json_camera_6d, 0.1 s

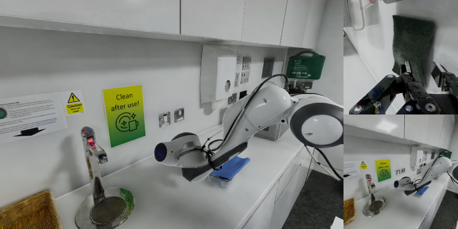R 132 245 912, 52 30 80, -35 93 -13, 36. Camera 552, -1 -95 -31
{"arm": {"position": [0.132, 0.245, 0.912], "rotation": [0.784, 0.211, -0.584, -0.345, 0.930, -0.128], "gripper": 0.036}}

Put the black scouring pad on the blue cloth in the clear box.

{"arm": {"position": [0.142, 0.244, 0.927], "rotation": [0.755, 0.228, -0.614, -0.369, 0.923, -0.112], "gripper": 0.037}}
